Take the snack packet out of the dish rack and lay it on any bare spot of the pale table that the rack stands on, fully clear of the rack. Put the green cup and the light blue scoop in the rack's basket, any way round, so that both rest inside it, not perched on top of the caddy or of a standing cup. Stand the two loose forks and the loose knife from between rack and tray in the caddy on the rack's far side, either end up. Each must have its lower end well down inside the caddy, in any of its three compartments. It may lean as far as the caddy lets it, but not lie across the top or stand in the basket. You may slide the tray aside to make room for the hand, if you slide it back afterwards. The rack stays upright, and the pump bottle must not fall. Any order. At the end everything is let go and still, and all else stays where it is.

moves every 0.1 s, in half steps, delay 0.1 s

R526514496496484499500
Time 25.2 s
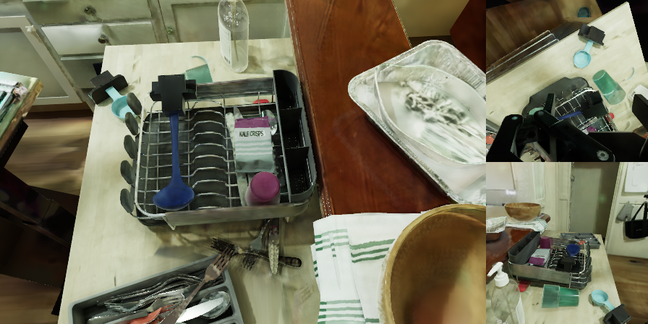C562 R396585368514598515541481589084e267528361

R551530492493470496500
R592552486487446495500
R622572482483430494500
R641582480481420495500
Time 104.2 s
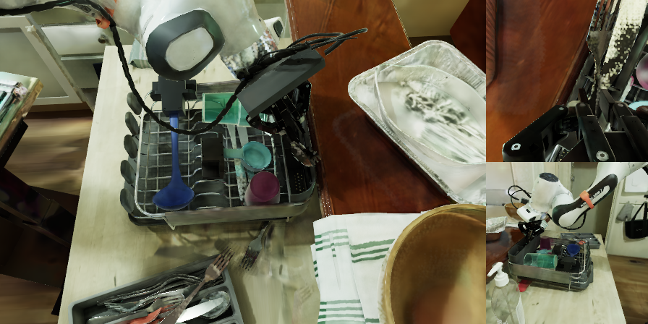C562 R526646342548584474418532453019e384555349

R508508502504504499500
R508506502
R508504500
R508502500
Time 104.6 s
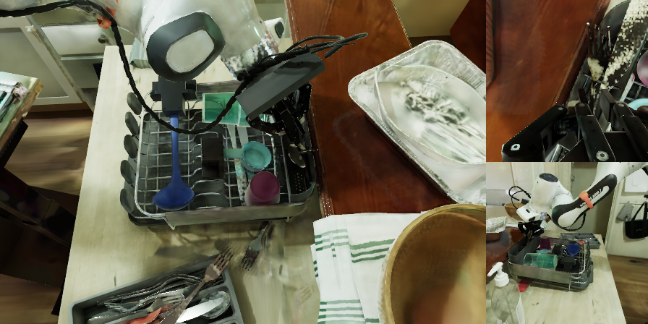C562 R526646342547585475417533455019e384555349

R506500501
hold
hold
hold
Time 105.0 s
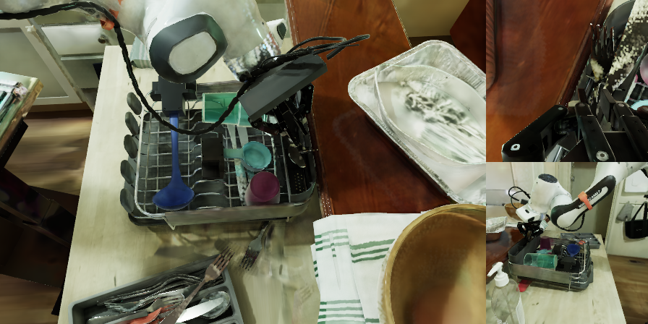C562 R527647342548584475417534455019e385556349

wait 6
R497500497
R497500497
R494470499
R492440500
R476398496501504502500
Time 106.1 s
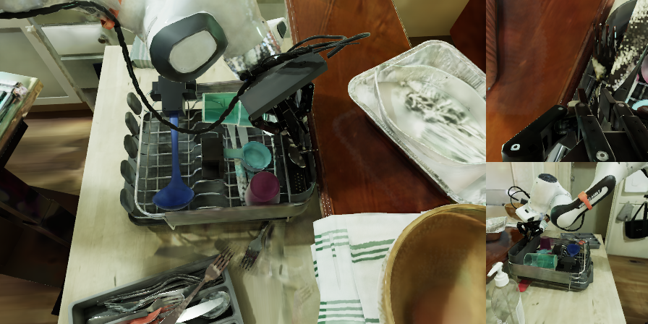C562 R527646343548584475417534455019e384556349

R458364494504508507500
R413380468514522516507
R372408445523534524507
R341446418529544530512
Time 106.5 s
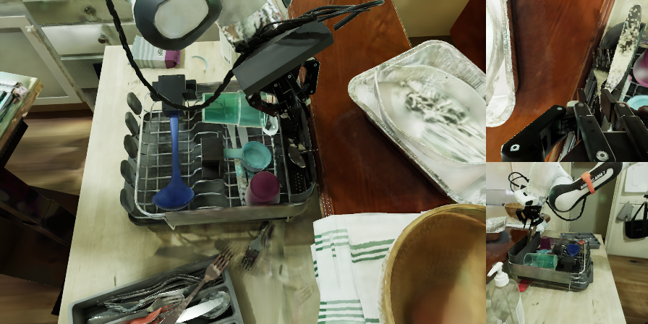C562 R526631342546585474415535461021e380550349

R328468407533548533507
R348500393537552532509
R371524383537554532500
R423556379532550529500
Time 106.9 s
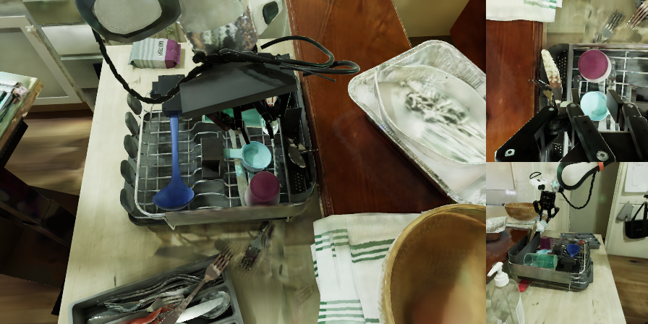C562 R504625324524595481403523493035e371539343

R469582379529544524500
R513600384526538521500
R542612383524536519500
R552620400519528513500
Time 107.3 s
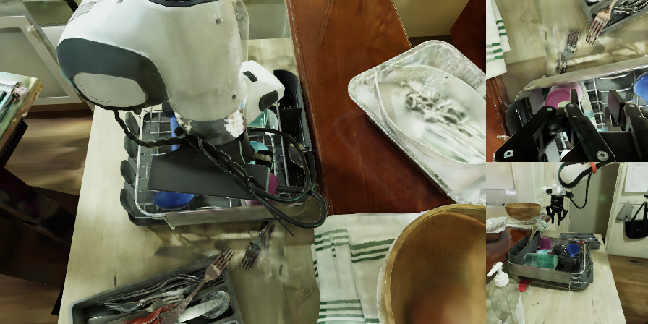C562 R495633308510599490402511516037e373542336

R555624415516524510500
R545624445511516507500
R535622468505510503500
R527610484504506501500
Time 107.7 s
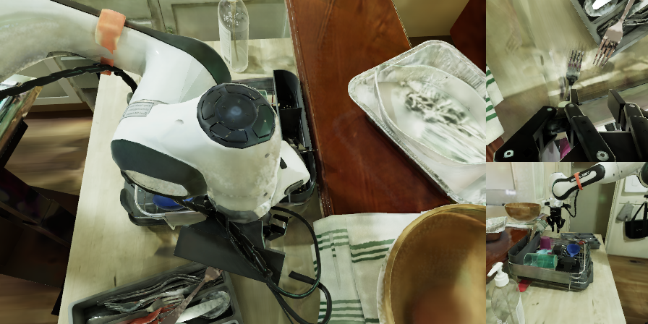C562 R500654294501600498404502529037e384565327

R519596490
R518558492
R518526492
R516504494
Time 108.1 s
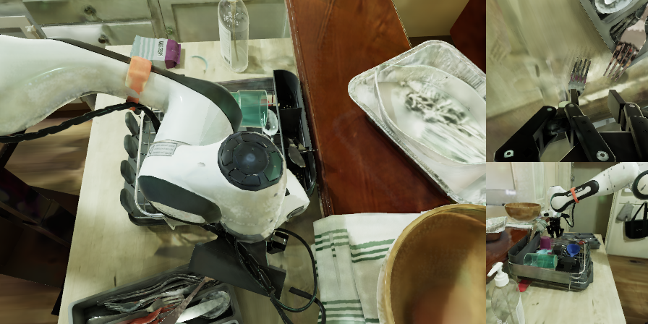C562 R501669293499600499405500530037e388576326

R514494493
R509494496
R507496496
R505500497
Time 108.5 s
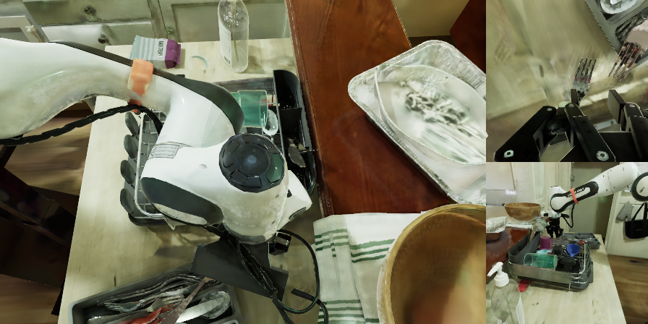C562 R502669292501600499405501531037e388577326

R502502499
hold
hold
hold
